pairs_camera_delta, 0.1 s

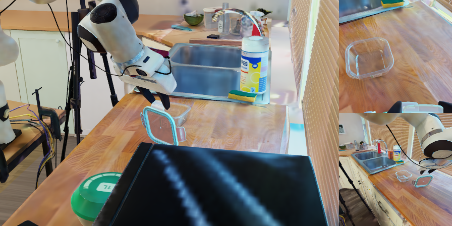R -27 -27 1200, 37 64 68, 73 26 -64, 49. Camera 588, -1 -92 -39

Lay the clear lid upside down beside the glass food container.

position x=-36 y=+26 z=-19 rotation rx=+0.6 ry=-0.5 rz=-0.1 grip=-7
